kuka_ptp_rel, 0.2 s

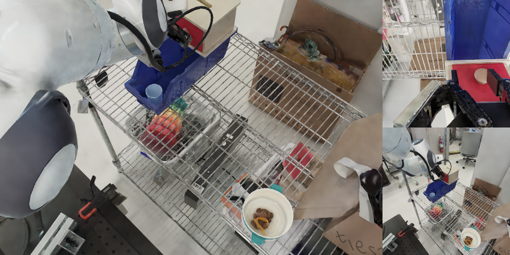R joints 7 36 16 -97 -43 154 50, 727 277 227, 47 2 -88, -5 100 0, 48. Camera 285 -218 925, 34 35 -87, 71 -70 0

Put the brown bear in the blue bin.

PTP_REL {A1 -2.21, A2 0.34, A3 -0.82, A4 -0.48, A5 1.75, A6 -1.71, A7 -4.84}
GRIP(48.0)
